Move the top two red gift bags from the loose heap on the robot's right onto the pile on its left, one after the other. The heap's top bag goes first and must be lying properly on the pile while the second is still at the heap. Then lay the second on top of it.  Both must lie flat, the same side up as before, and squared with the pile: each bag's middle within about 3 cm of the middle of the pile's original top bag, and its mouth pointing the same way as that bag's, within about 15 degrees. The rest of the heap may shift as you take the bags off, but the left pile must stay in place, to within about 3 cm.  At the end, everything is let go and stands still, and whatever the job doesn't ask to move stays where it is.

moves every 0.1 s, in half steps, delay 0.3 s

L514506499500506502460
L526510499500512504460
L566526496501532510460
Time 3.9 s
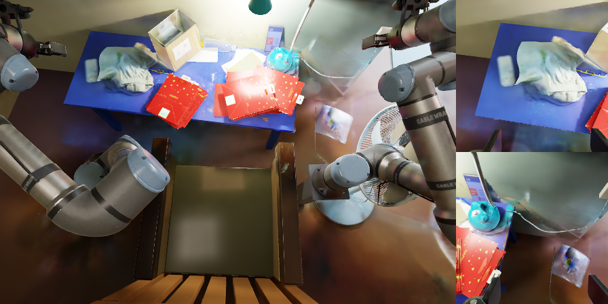C572 R627673399497587549600500506088 L360672391498588548600501503088

L600540494502548516490
L640560492502570522468
L672576489503584526483
L692588487503594528500
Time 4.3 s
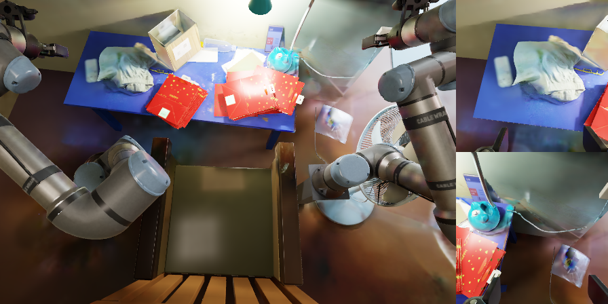C572 R627673399497587549600500506088 L364673391499588548600503497069

L702596486505598530500
L707602484507600531500
L707606484509602531500
L709610484509602531500
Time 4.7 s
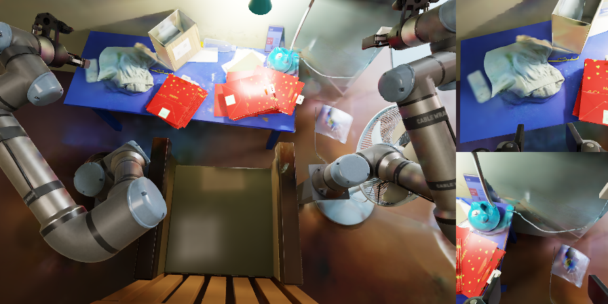C572 R627673399497587549600500506088 L383682390506588548593512466045

L707612484511602529500
L707616482511600529500
L707618482513600527500
L705622482515600527500
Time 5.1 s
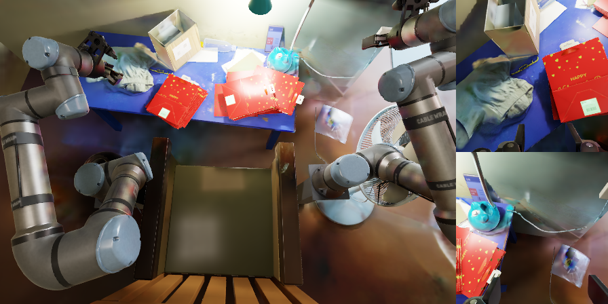C572 R627673399497587549600500506088 L407694389514588546569525432044

L703624482517598527500
L701626482516598525500
L699628481518596524500
L697632481518596524500
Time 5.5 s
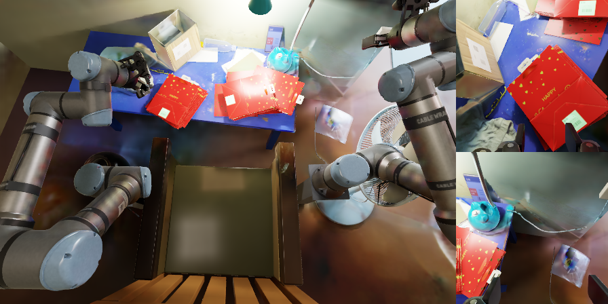C572 R627673399497587549600500506088 L432708387523588543532535412044

L695636481520594522500
L693640481520594522500
L689644482520592520500
L675640483520584518500
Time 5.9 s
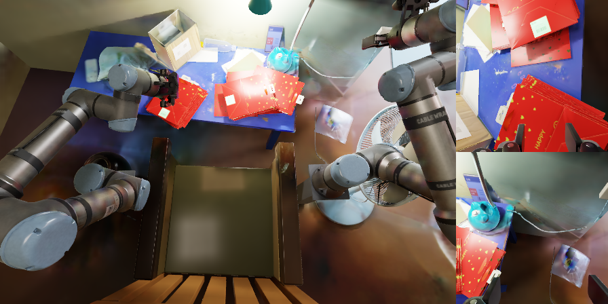C572 R627673399497587549600500506088 L456723386530587538491542410044

L659634484519578514500
L625610488515560511500
L596588491513546509500
L562558494509530505500
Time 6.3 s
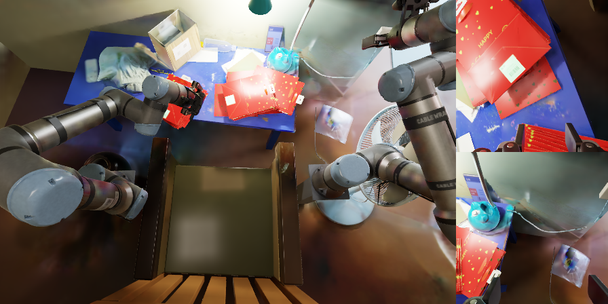C572 R627673399497587549600500506088 L478740384536587533455547424044

L538534496504518504500
L520518498502510502500
L512508499
L506504499
